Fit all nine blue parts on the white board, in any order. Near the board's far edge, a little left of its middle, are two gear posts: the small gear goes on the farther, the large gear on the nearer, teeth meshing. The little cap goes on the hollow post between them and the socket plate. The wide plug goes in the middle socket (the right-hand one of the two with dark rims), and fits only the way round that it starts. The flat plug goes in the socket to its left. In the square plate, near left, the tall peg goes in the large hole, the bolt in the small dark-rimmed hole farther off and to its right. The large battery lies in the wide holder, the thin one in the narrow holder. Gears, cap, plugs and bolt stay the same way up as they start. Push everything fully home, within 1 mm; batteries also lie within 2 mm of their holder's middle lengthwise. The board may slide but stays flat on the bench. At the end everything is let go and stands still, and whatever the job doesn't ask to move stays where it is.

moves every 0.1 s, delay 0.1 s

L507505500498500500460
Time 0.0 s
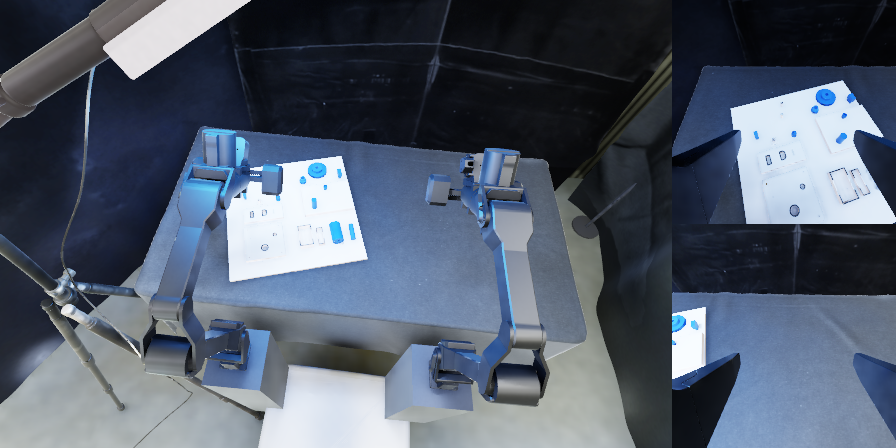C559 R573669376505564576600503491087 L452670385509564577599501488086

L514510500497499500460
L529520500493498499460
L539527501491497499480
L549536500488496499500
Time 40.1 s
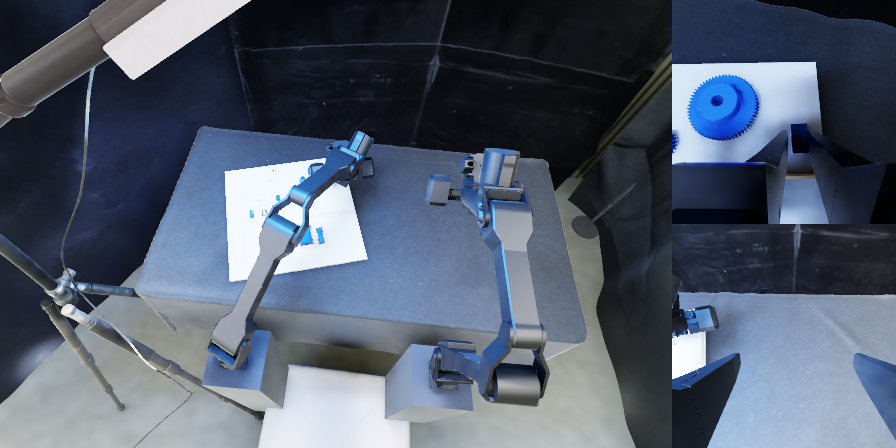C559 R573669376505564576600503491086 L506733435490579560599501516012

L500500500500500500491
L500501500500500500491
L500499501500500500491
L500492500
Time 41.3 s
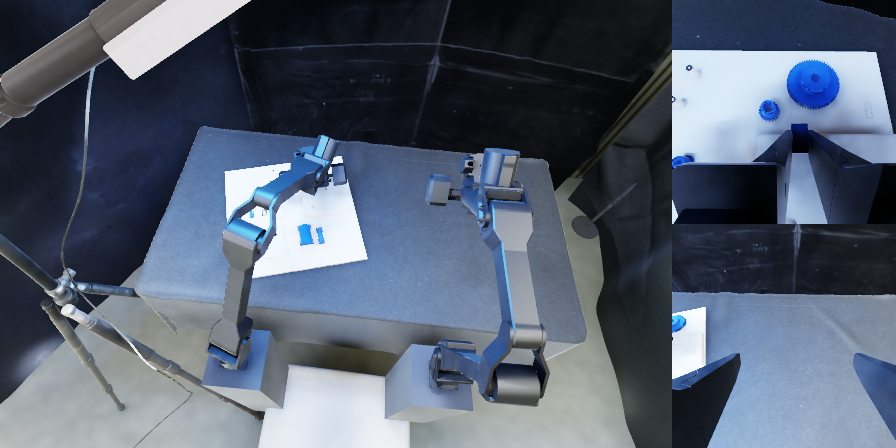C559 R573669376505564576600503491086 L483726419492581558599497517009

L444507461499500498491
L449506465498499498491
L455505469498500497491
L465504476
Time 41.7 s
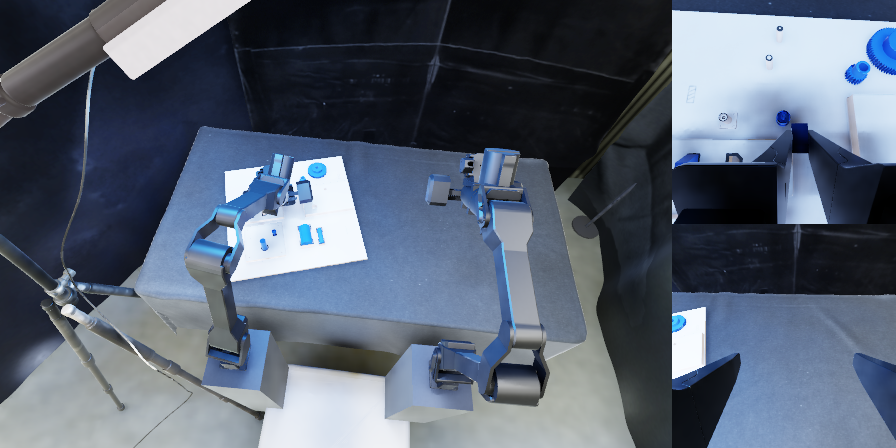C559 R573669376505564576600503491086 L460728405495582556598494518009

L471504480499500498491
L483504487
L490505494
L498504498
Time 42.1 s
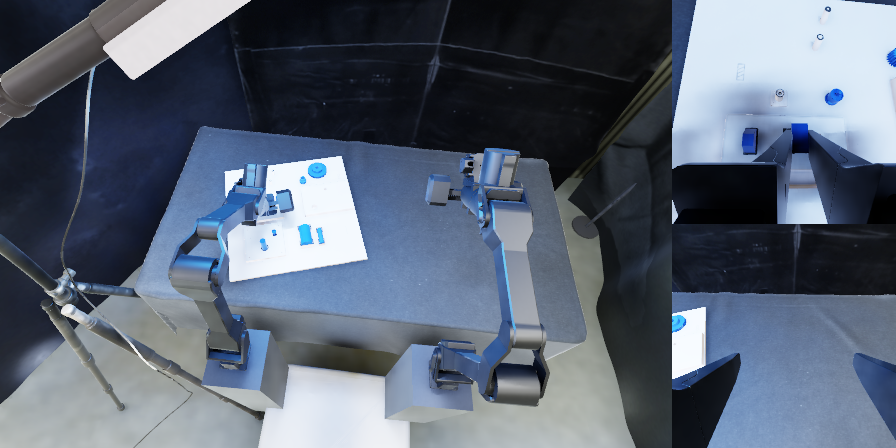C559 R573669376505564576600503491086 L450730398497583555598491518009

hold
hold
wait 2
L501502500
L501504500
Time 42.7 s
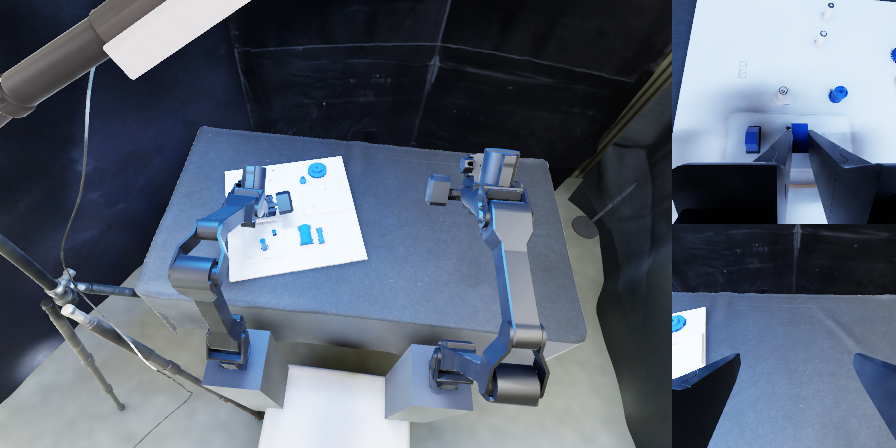C559 R573669376505564576600503491086 L450730398497583556598491518009

L500505500
L499504499
L497503500
L497503500
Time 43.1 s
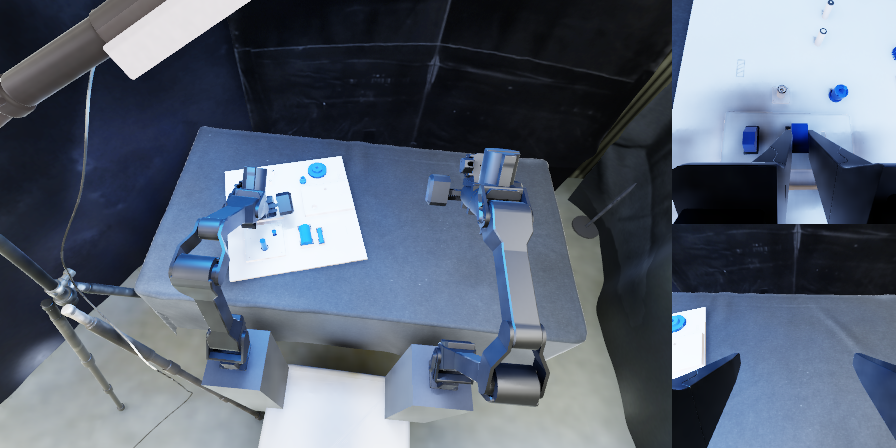C559 R573669376505564576600503491086 L450731398497583556598491518009

L498503500501500504491
L500503499503500508491
L501503499503500508491
L502504500502500506491
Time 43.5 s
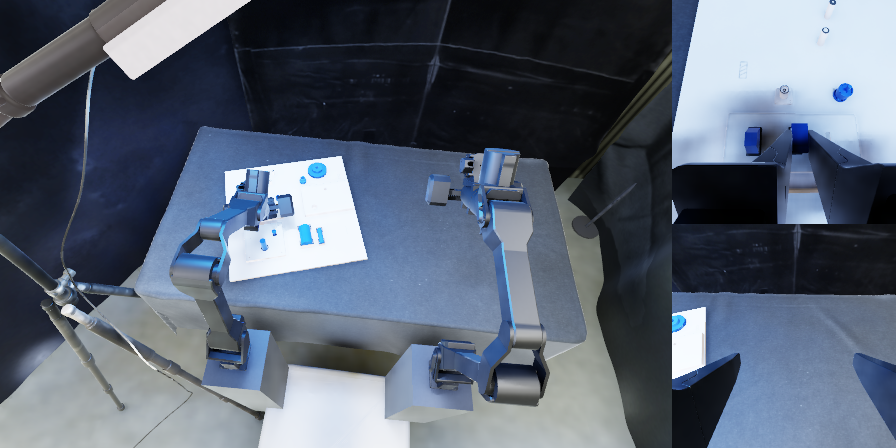C559 R573669376505564576600503491086 L450732398492581558598497517009

L501506500501499503491
L500508500
L500505500
L500503499
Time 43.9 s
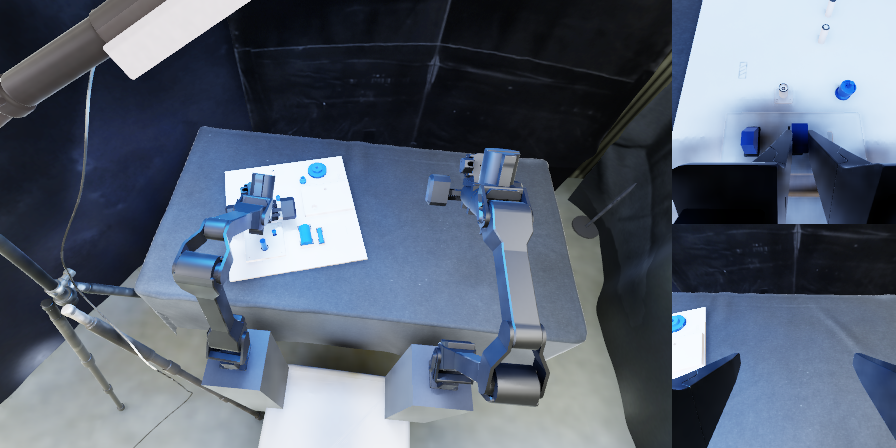C559 R573669376505564576600503491086 L450734398489579560598501517009

hold
L499502500
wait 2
L500502500
L500502500
L500501500500500500522
L500499500500500500522
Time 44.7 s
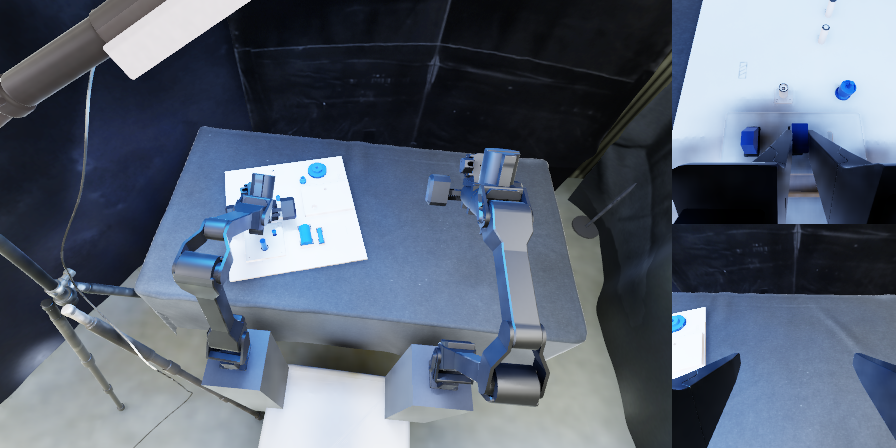C559 R573669376505564576600503491086 L450734399489579560598501518010

L500493499499500500520
L500486499
L501471502498500499500
L502461504496500499500
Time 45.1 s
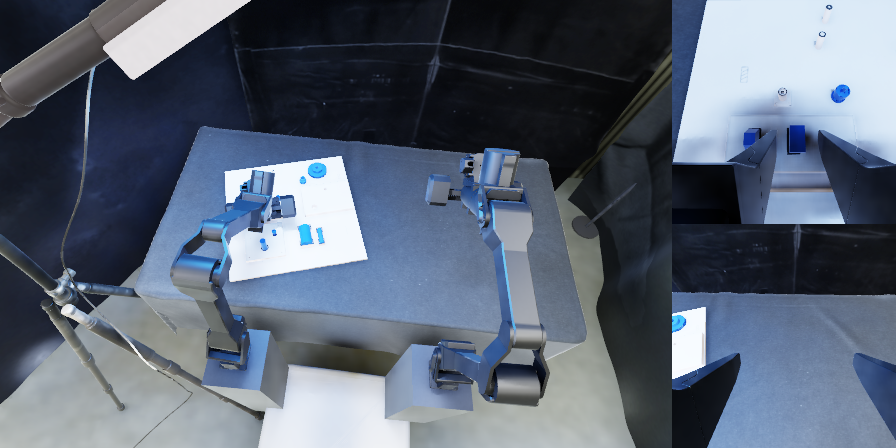C559 R573669376505564576600503491086 L450730399489580559598501517031

L511479518490500497500
L519505530484500496500
L519517529480500495500
L514517522478500495500
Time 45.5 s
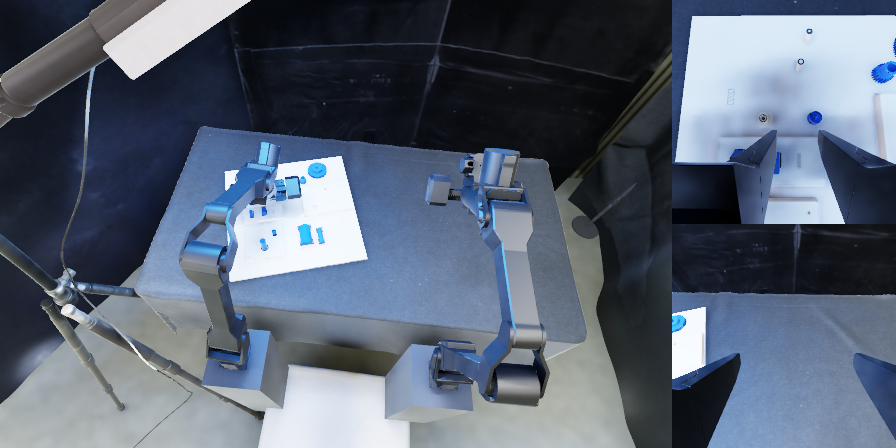C559 R573669376505564576600503491086 L455725406492589545599500517031

L508512513481500496500
L505510507484500497500
L502506503491500498500
L501502501497500499500
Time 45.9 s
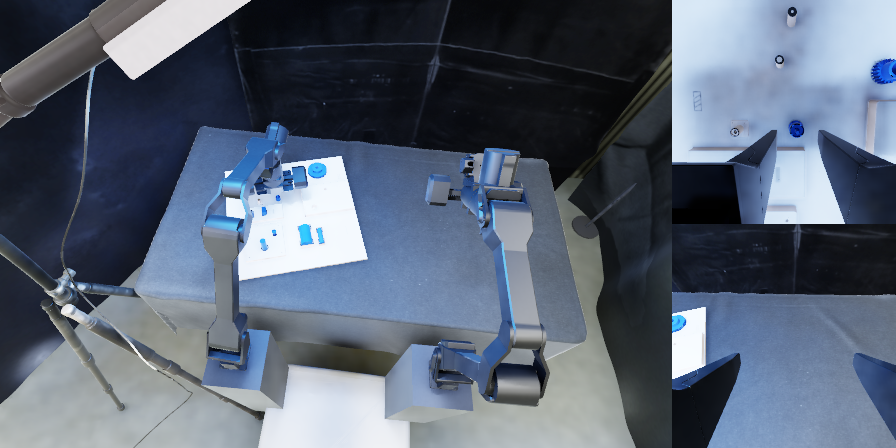C559 R573669376505564576600503491086 L459729411496597522599500517031

hold
hold
hold
L499507500
L499512500
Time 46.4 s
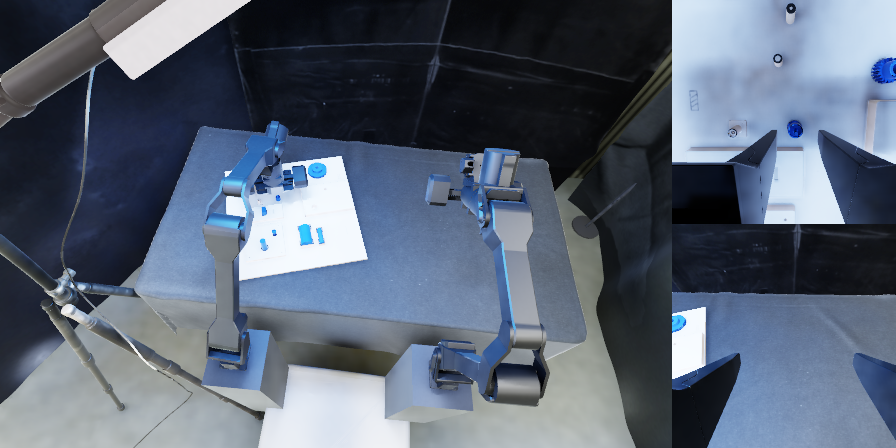C559 R573669376505565576600503491086 L459729411497598521599499517031

L500515500
L500514500
L500510500
L500506500
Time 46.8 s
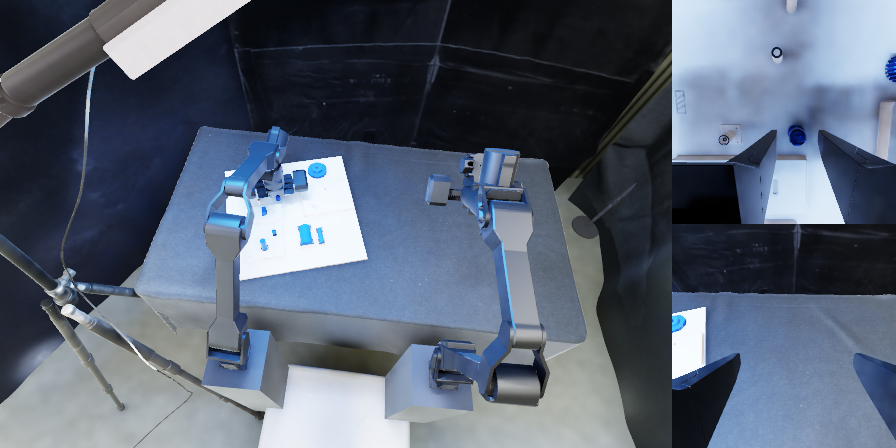C559 R573669376505565576600503491086 L459734411497598521599499517031

L500503500
hold
hold
hold
L500501500499500500469
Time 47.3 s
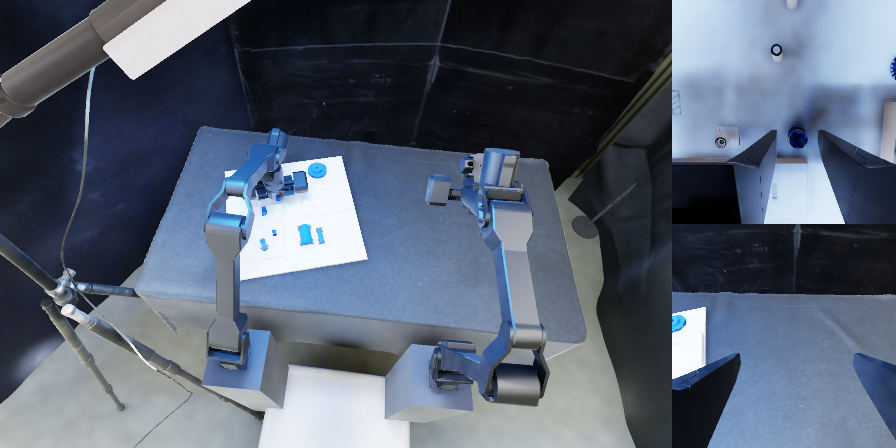C559 R573669376505565576600503491086 L459735411497598521599499517031

L500501500499500500469
L500500500500500500484
L500500500500500500491
L500499500500500500491
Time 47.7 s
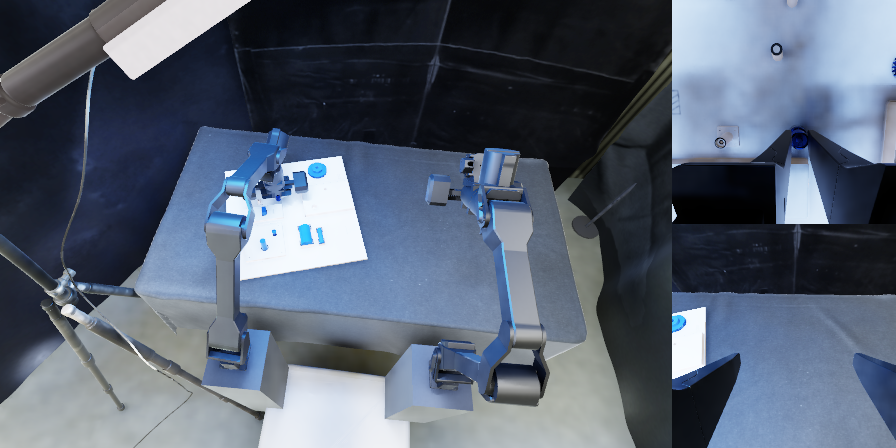C559 R573669376505565576600503491086 L459736411497598521599500517010

L500499500500500500491
L500495499
L500489499
L490481497
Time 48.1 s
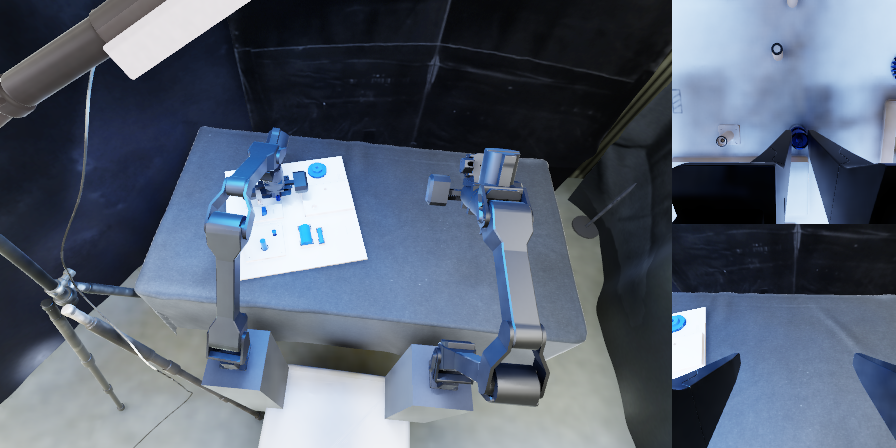C559 R573669376505565576600503491086 L459734411497598520599500517010

L481476496
L471481493
L467488492
L474499493500500501491
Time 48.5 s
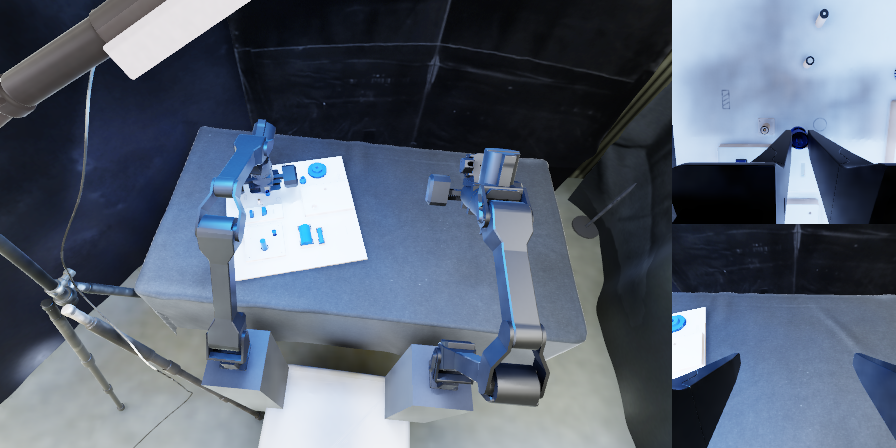C559 R573669376505565576600503491086 L450727410496598521598500518010

L483507495
L495510498
L498508500
L500505500
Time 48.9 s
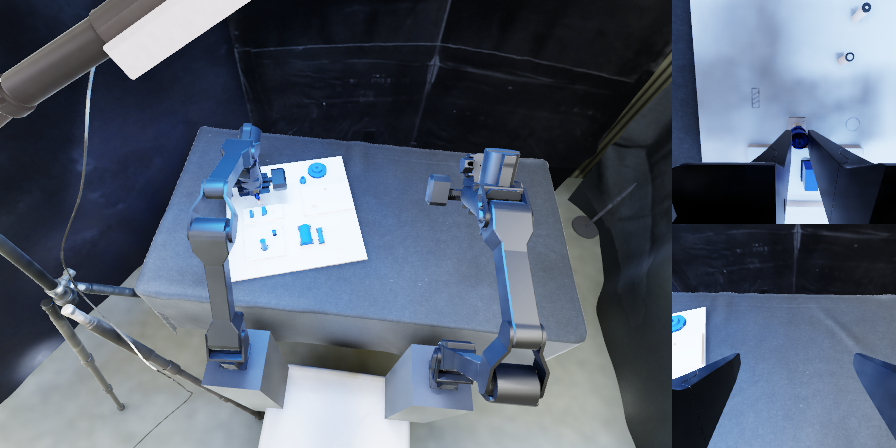C559 R573669376505565576600503491086 L445729408496598521598500518010

L501502500
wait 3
L500503500
L501505500
L500506499
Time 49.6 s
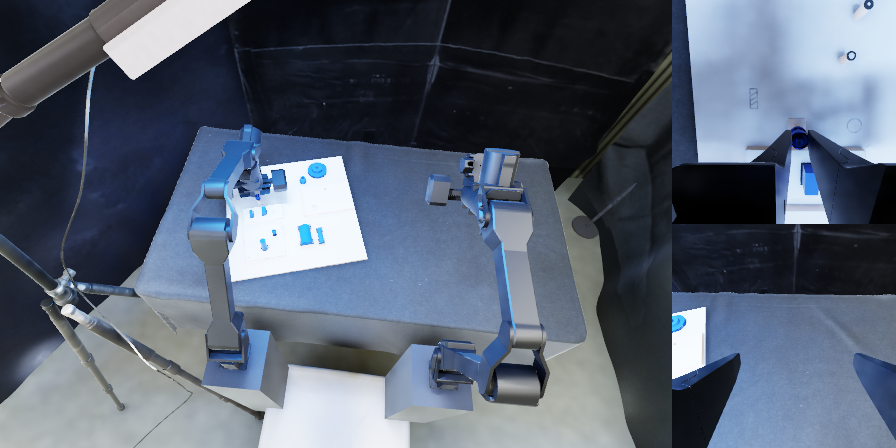C559 R573669376505565576600503491086 L445730408496598521598500518010

L500504500
L500506500
L500508501
L500506500
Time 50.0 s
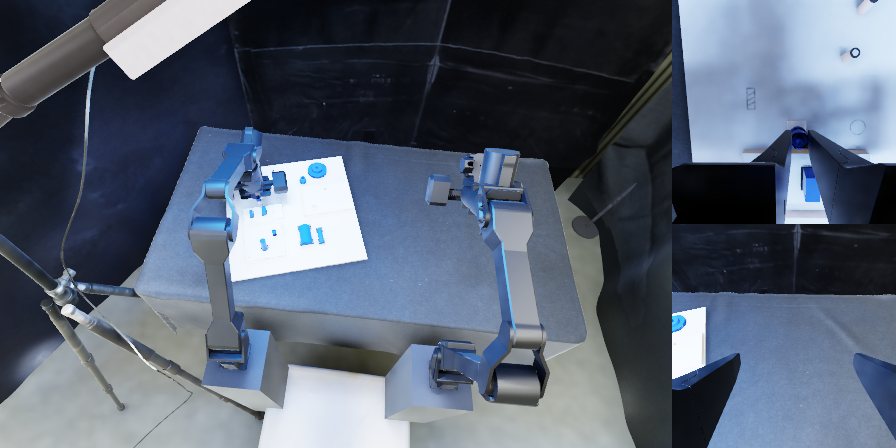C559 R573669376505565576600503491086 L445732408496598521598500518010

hold
hold
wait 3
L500500500500501500523
L499499500500500500523
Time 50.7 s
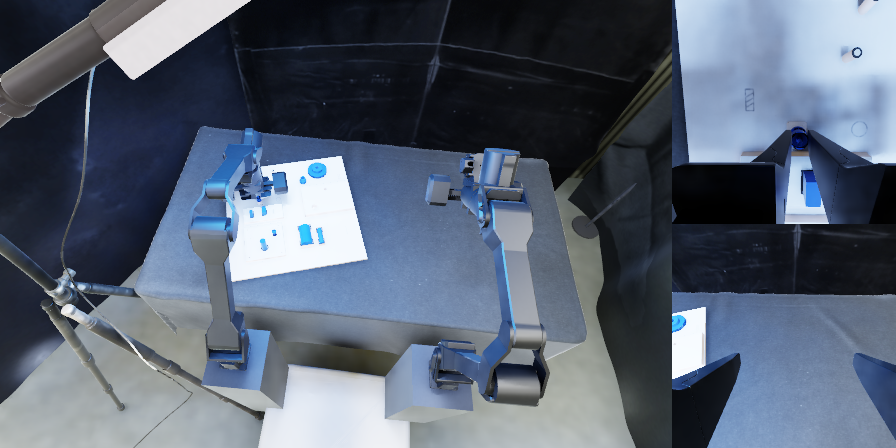C559 R573669376505565576600503491086 L445733409496598521598500518011

L500491499500500500521
L500482500
L506470504
L513461508502500500500
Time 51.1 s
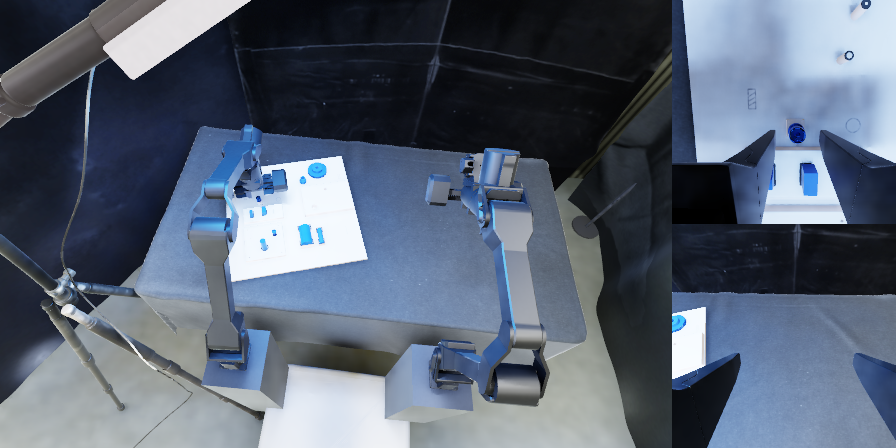C559 R573669376505565576600503491086 L445728409496598521599500517033

L533479521505500501500
L549503532506500501500
L554516535507500501500
L548514533508500501500
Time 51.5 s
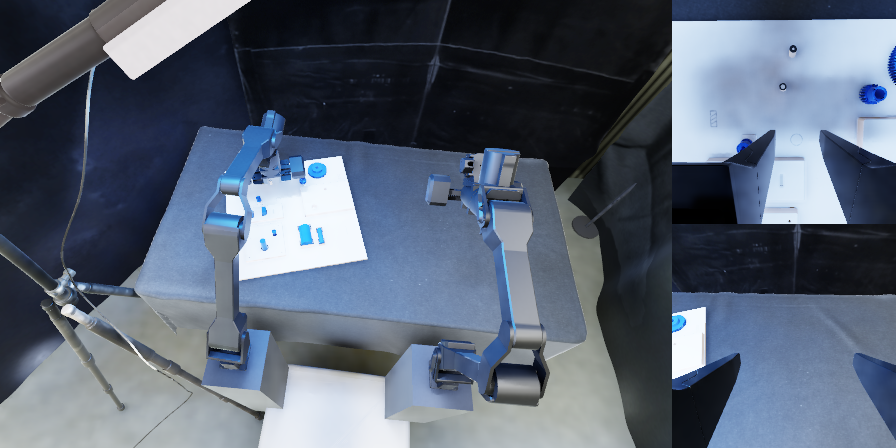C559 R573669376505565576600503491086 L460723418495596527599500516033

L538511527508499501500
L532510522507499501500
L520508514506500502500
L512506510505500502500
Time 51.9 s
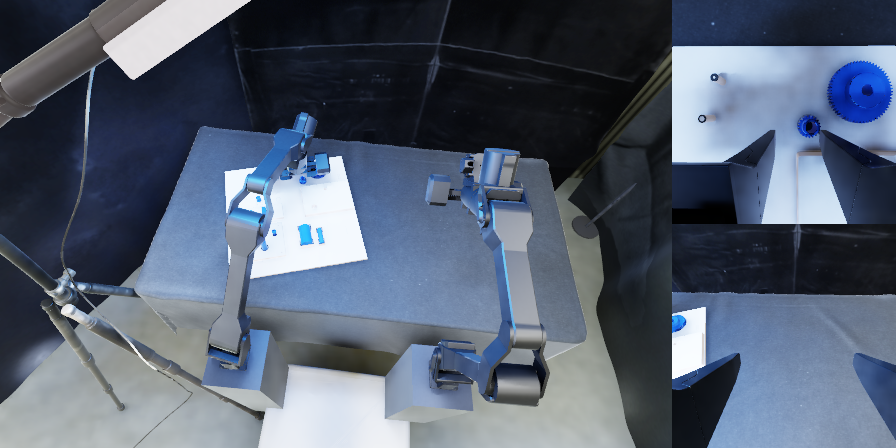C559 R573669376505565576600503491086 L475728427494593537599500517033

L504504505
hold
hold
hold
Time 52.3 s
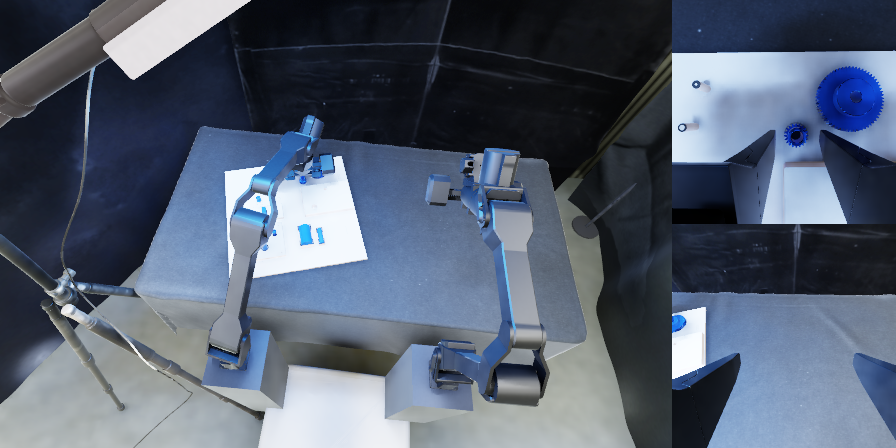C559 R573669376505565576600503491086 L477730429492592540599501517033

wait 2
L500503500
L500507501501500499500
L500509500
L499508501
L499505501
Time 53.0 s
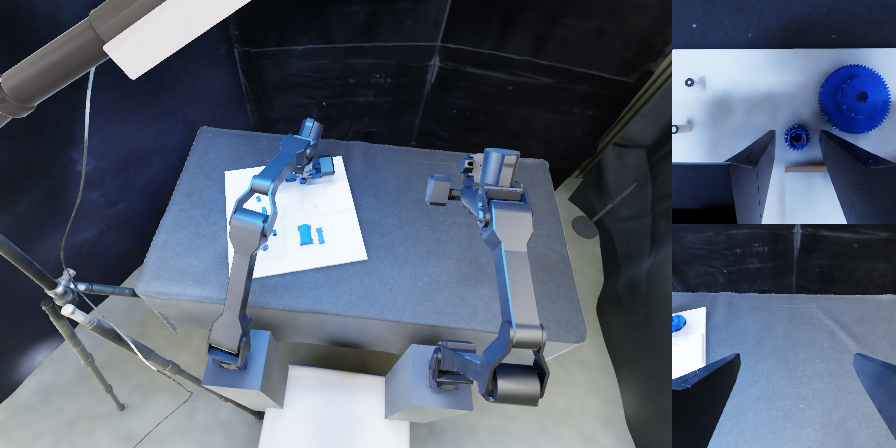C559 R573669376505565576600503491086 L477732429493591540599500517033

L500503500
L500502499
hold
hold
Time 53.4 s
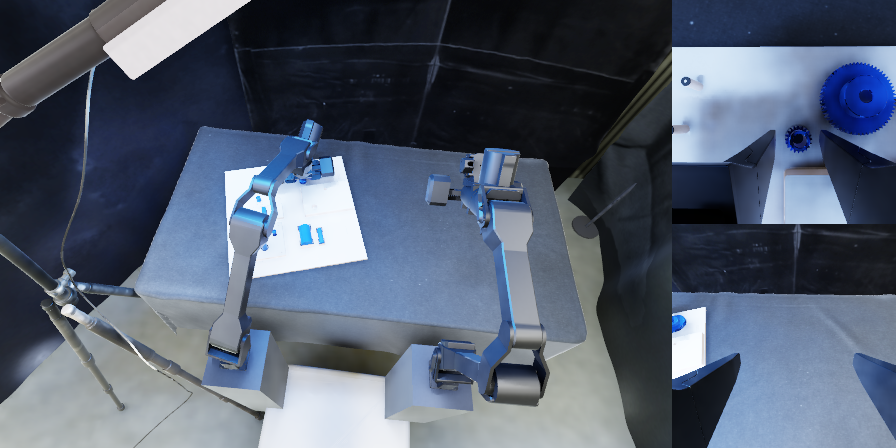C559 R573669376505565576600503491086 L477734429493591540599500517033

hold
hold
L500500500500500500467
L499500500500499500467
L500500500500500500483
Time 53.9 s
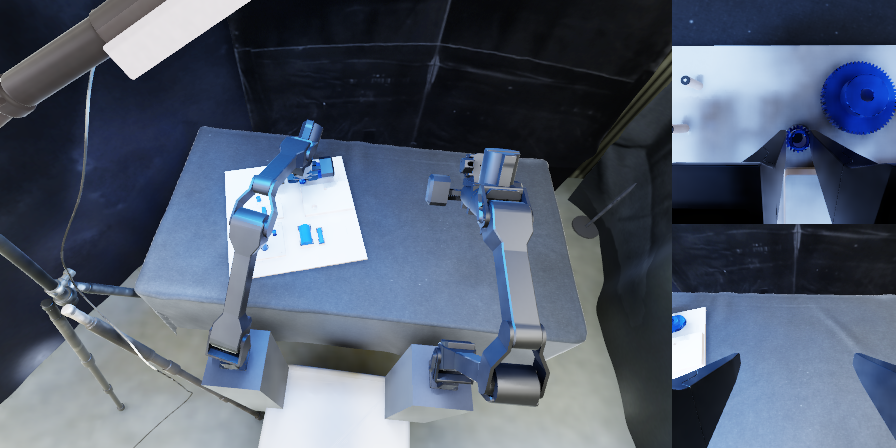C559 R573669376505565576600503491086 L477734429493591540599500517015

L501500500500500500489
L500500500500500500489
L500499500500500500489
L499493500
L498485501
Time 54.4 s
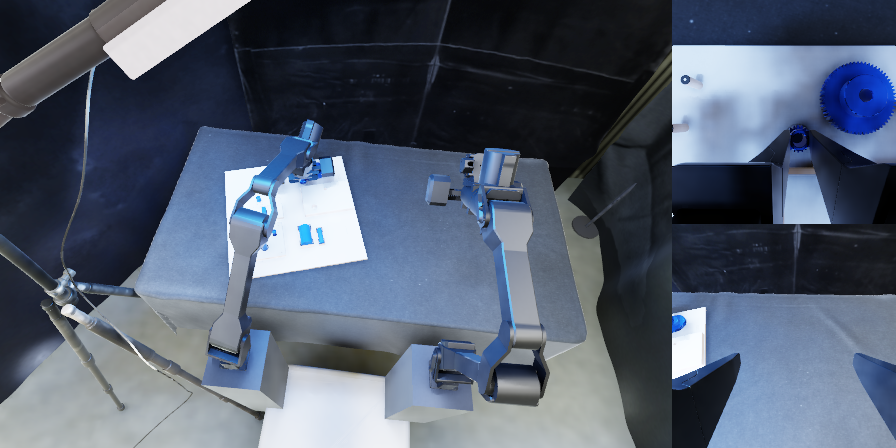C559 R573669376505565576600503491086 L477733429493591540598500517012

L481480505
L463479509
L450483512
L450489512
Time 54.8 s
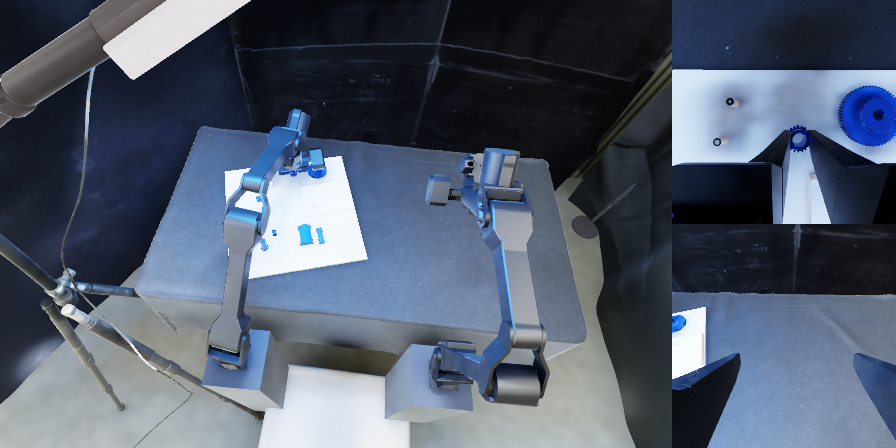C559 R573669376505565576600503491086 L467726432493591540598500518012

L461498510
L471504508500500501490
L486510504
L496510501
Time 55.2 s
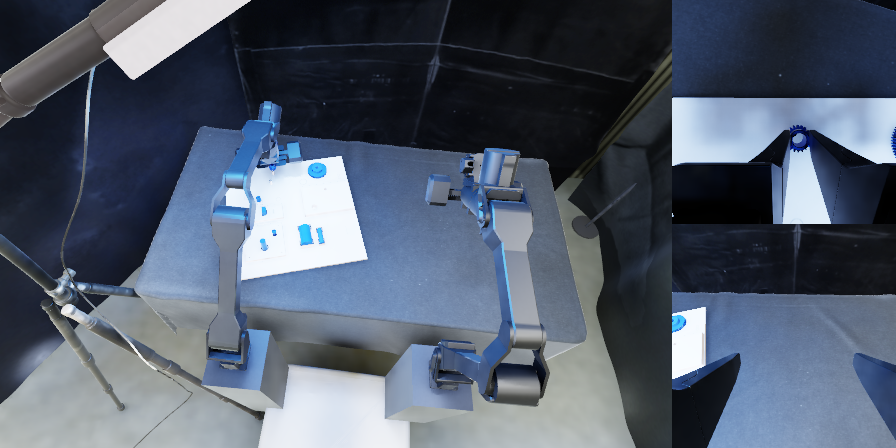C559 R573669376505565576600503491086 L453726436493591540598500518012

L501507500
L501503500
hold
hold
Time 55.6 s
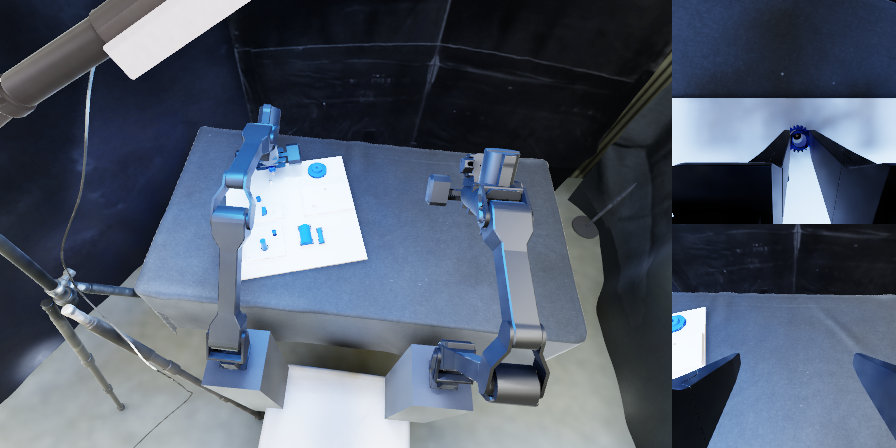C559 R573669376505565576600503491086 L453728436493591540598500517012

hold
L500501501
L500503501
L500505500
L499505500
L500508500
L500509500
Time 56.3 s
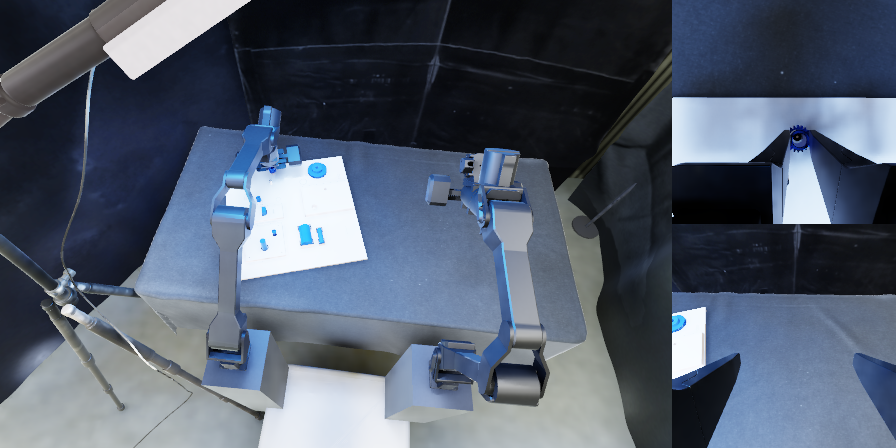C559 R573669376505565576600503491086 L453730436493591540598500517012

L499510499
L500510499
L500508500
L501506500
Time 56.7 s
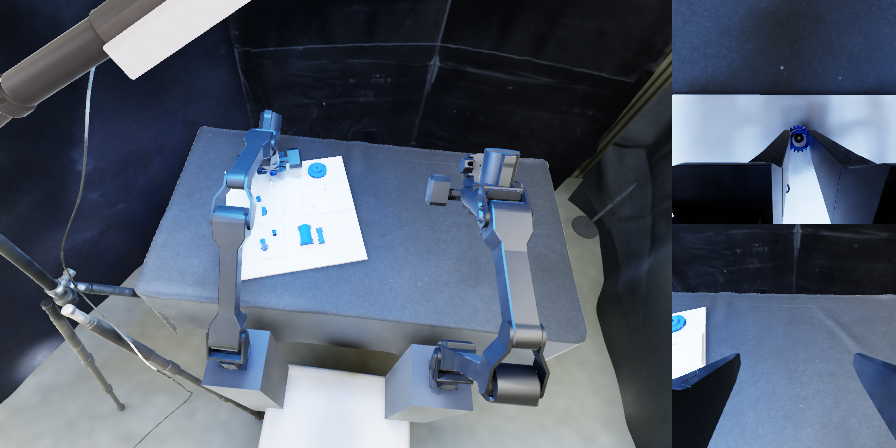C559 R573669376505565576600503491086 L453733436493591540598500517012

L500504500
L500502500
L500502499
hold
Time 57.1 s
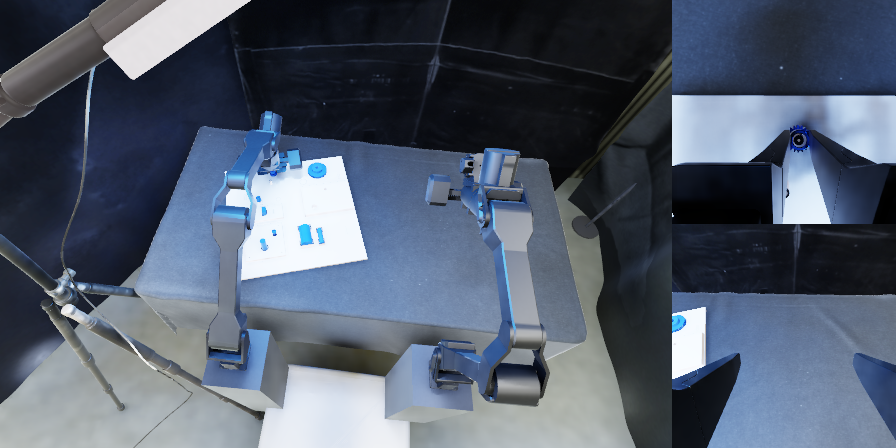C559 R573669376505565576600503491086 L453734436493591541598500517012

L500503499
L500502499
L500502499
hold
L500500500500501500527
L500500500500500500527
L499493499500500500523
L500484500
L511475502502500500500
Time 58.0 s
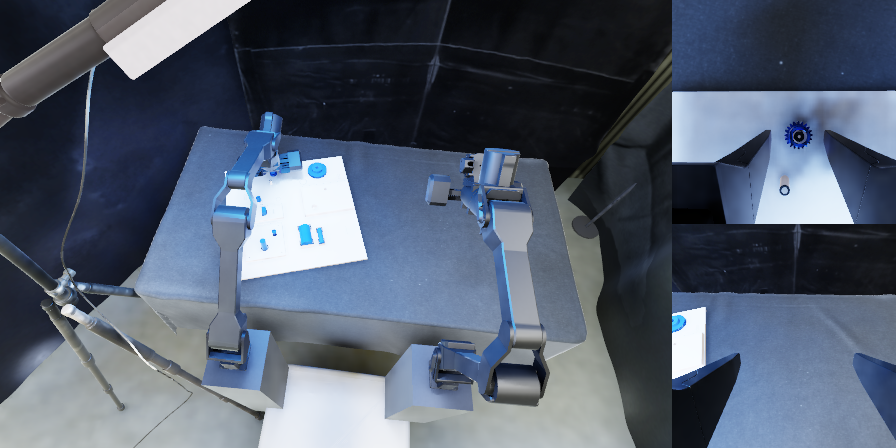C559 R573669376505565576600503491086 L453734436493592540599500517038

L521471504503500501500
L542483506505500501500
L556496508507500501500
L557505507508500501500
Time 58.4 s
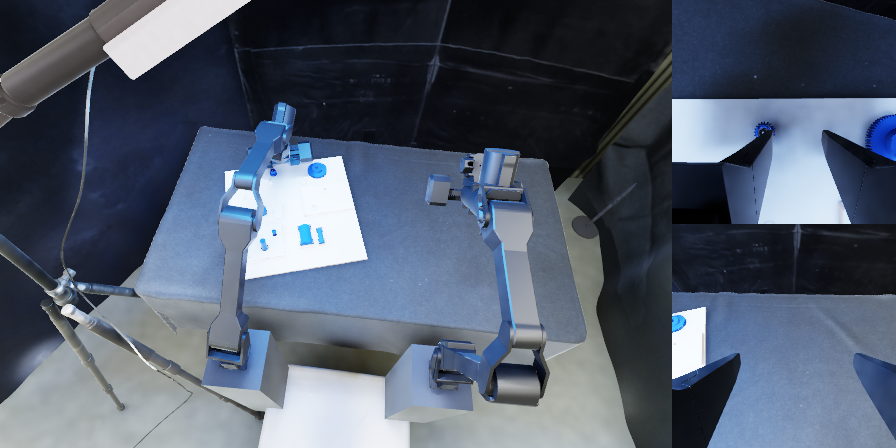C559 R573669376505565576600503491086 L465726437492590544599501517037

L551503508508500501500
L539501507508500501500
L532502505507500501500
L521502504507500501500
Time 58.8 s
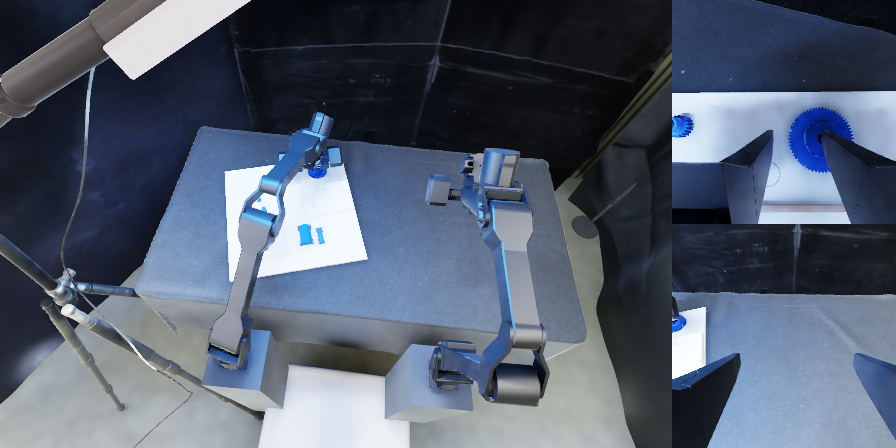C559 R573669376505565576600503491086 L484729439490585552599501517037

L512502503506500501500
L505501502504499500500
L501497502
L500496501
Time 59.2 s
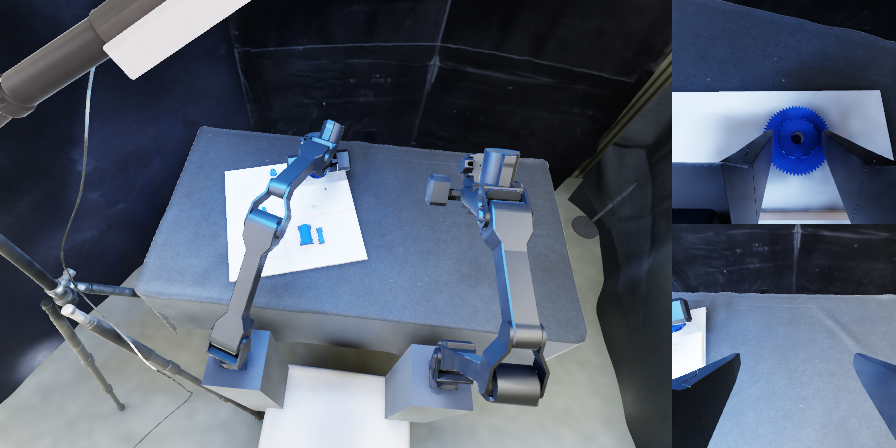C559 R573669376505565576600503491086 L488731439489581557599501517037

L499496502
L500497501
L500496501
L500498501
hold
